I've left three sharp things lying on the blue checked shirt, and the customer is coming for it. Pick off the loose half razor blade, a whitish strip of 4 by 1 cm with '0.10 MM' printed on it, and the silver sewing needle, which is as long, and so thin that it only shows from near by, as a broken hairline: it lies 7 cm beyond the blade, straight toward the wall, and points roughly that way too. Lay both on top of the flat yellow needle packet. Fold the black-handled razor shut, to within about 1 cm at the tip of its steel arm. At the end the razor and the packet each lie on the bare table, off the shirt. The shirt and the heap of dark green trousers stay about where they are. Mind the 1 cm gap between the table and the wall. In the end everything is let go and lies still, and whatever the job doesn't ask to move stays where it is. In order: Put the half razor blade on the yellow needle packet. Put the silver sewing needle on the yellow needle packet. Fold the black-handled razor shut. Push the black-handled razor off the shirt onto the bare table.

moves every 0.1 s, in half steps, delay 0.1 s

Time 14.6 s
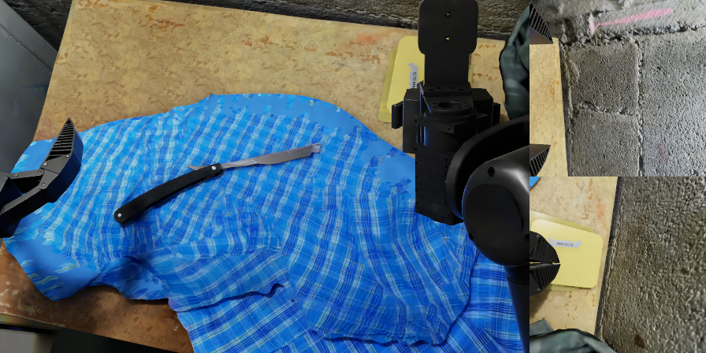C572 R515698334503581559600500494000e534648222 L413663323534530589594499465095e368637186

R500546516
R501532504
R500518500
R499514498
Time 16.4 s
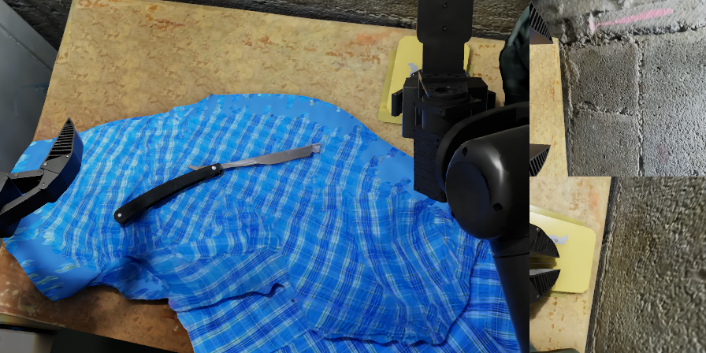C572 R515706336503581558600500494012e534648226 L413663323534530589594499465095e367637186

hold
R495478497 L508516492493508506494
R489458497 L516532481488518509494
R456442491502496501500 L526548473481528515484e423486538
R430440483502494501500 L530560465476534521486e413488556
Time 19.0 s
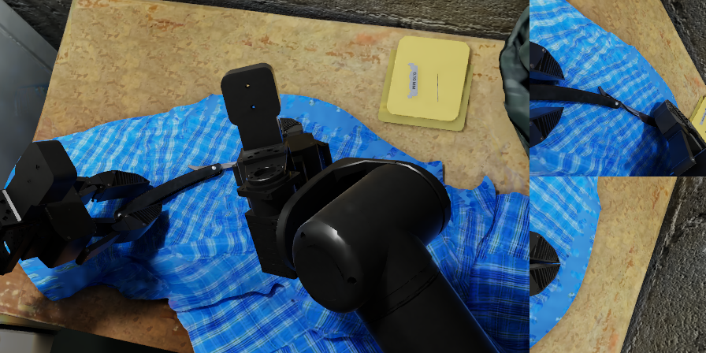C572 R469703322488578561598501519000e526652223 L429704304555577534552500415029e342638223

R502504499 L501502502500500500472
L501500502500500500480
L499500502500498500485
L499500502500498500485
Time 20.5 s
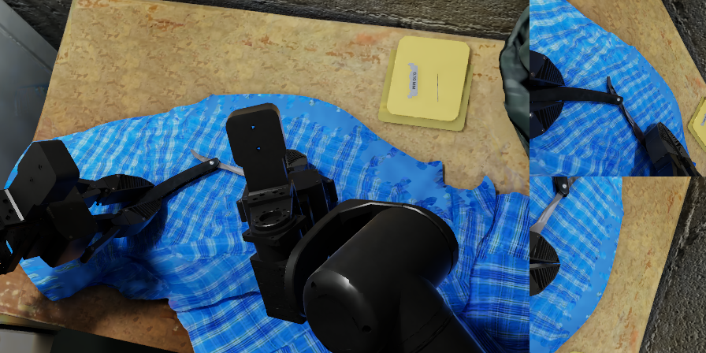C572 R470703310489578561598500518000e530652214 L429704304555577534553500415017e342638223

R468504440
R463504444
R455504447
R448502451
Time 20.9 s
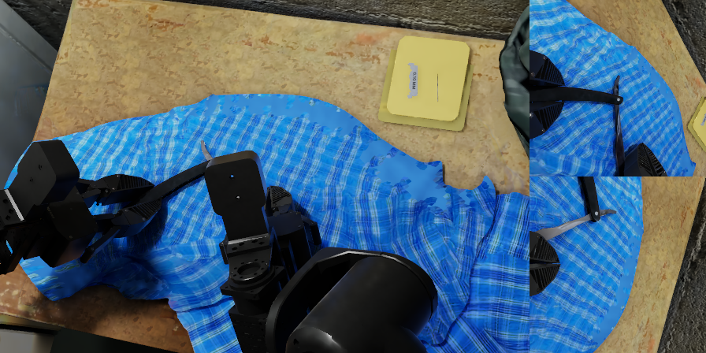C572 R464703300489578561598500518000e528653207 L429704304555577534553500415017e342638223

R449502462
R451502471
R471502483
R487504491
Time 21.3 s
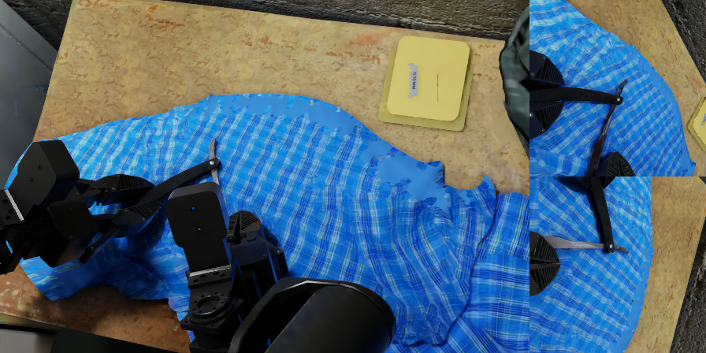C572 R456703295488578561598500519000e524654205 L429704304555577534553500415017e342638223

hold
hold
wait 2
R515486500 L500500500500500500519
R530470503 L500500500500500500519
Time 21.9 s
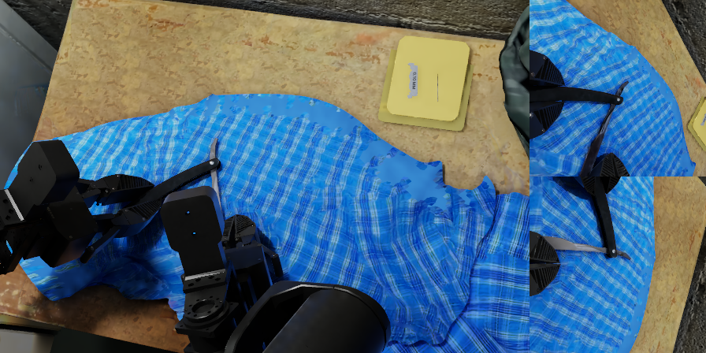C572 R456703294487579560598501519000e526653203 L429704304555577534553500415017e342638223

R567454503506504498500 L500498500500500500526
R590446497510506499500 L500498500500500500517
R609444490513508501500 L505478505500498500525
R614442487515508502500 L510458508500496500519
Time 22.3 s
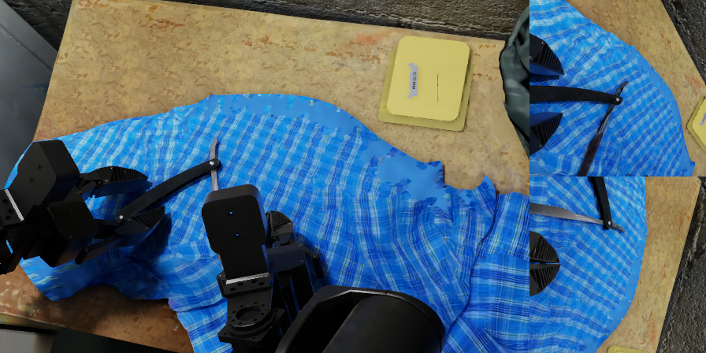C572 R469695293489576564599500517000e535649199 L429704304554577533553500415043e344639223

R618446484515508502500 L537468523499472502527
R615446483513508501500e579422424 L557494535497452505519
R599454485512508499500e559426433 L582502530494448500526
R583460487510506499500 L577506536494446502519
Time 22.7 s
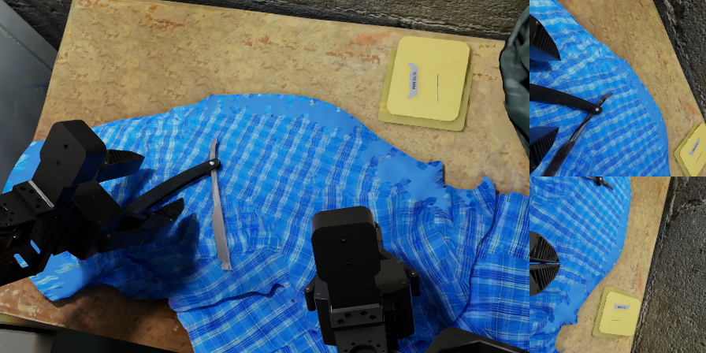C572 R495683290492569572599500510000e553634186 L437701309540580545575500434074e364650222

R555476488506504500500 L563508527494456502520
R534482495 L550506518494468502513
R514492496 L523504509496484501507
R504494501 L513500501e507502504
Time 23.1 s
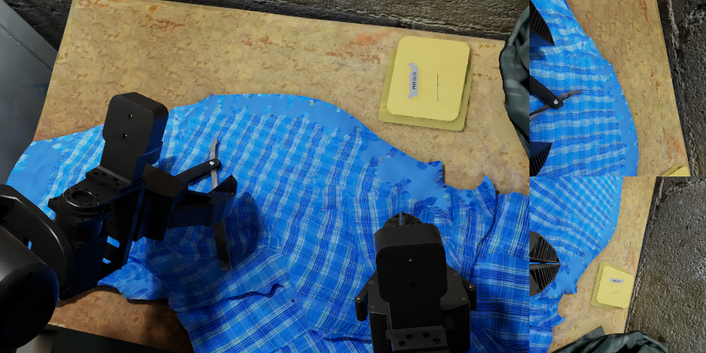C572 R503680288494567574600500508000e560626180 L447702314527582551588500453094e388657220

Le489500505
L495502503
hold
hold
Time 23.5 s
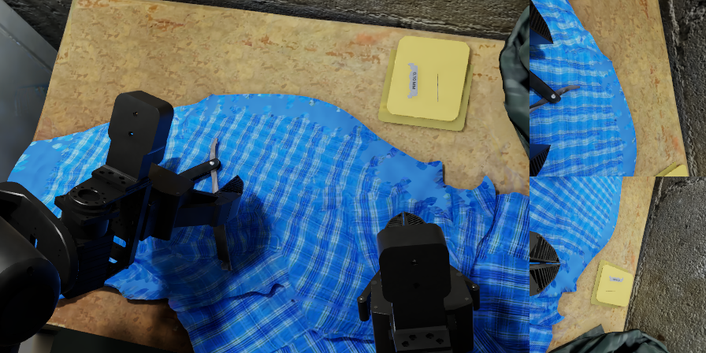C572 R502680288493567574600500509000e560625180 L447702314527582550588500453095e389657220

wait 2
L500512500
L500524500
L497532497
L499530496
L499524496e470498510
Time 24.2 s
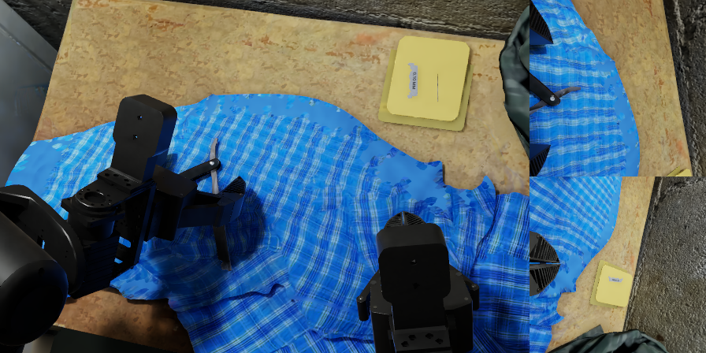C572 R502680288493567574600500509000e560625180 L447707314527582551589499454095e387657220

L499518496e466498513
L491506498501500502493
L496496491501500502493
L494490485500500500481
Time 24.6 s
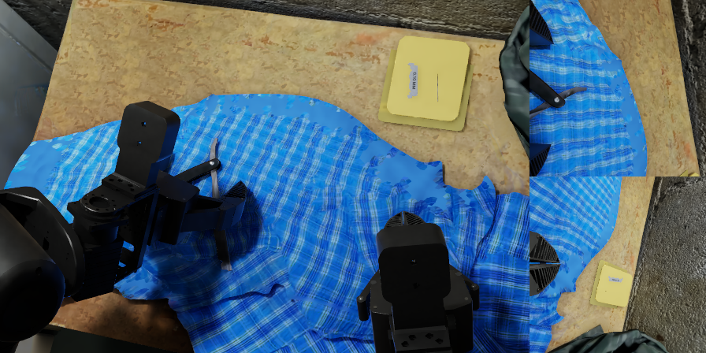C572 R502680288493567574600500509000e560625180 L446709313527582551589500454093e383657221

L493488481500500500484e472496497
L491488482500500500473e467494500
L486490485501502502480
L490490486500500500471
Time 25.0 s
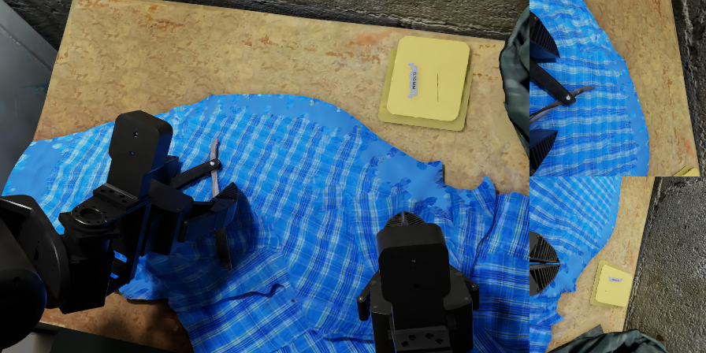C572 R502680288493567574600500509000e560625180 L445706310527582551589500454069e379656220

L492492484500500500479
L492494486500500500471e478496502
L493494489498500501479e473496509
L495496495501500502475
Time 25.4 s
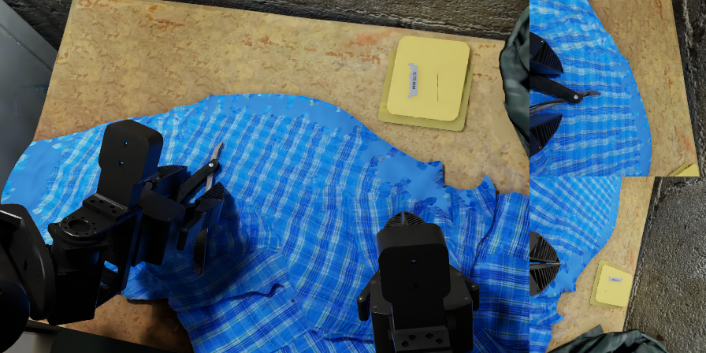C572 R502680288493567574600500509000e560625180 L444704308527582551589499454035e376655219

L497498497501502502483
L499500496500502500472
L499500496500500500478
L499500496500500500486
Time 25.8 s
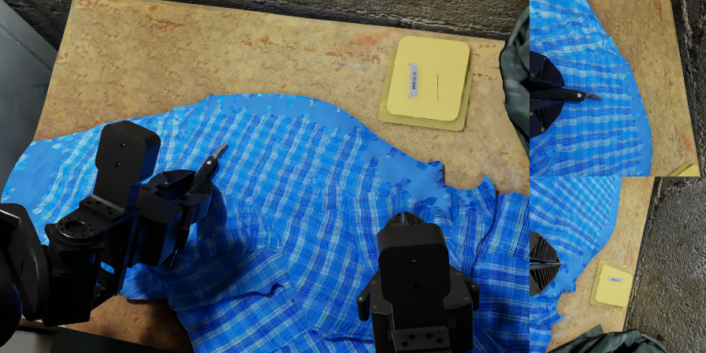C572 R502680288493567574600500509000e560625180 L443704307527582551589500454015e374655220

L499500498500500500486e493500506
L500500500500500500486
L499484502
L500468506
